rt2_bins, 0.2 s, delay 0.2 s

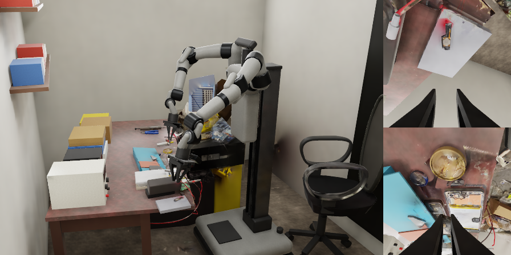R 400 -64 91, 27 26 -93, -93 31 -18, 8. L 526 435 113, 31 15 -94, -43 90 0, 22. Camera 925 1694 822, -33 -88 -34, -94 35 0

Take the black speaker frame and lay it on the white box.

0 126 137 135 123 108 150 255 128 128 128 128 128 128 191
